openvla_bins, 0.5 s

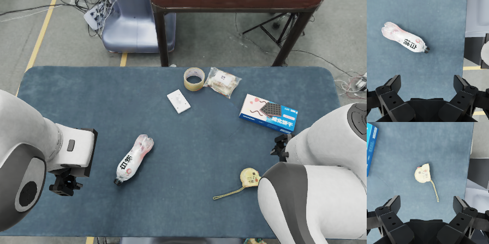R 244 127 586, 0 38 93, -2 93 -38, 85. L -254 113 566, 0 39 92, -4 92 -39, 85. Camera 868, -1 -40 -92

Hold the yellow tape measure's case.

123 140 178 125 124 117 255 128 128 128 128 128 128 255
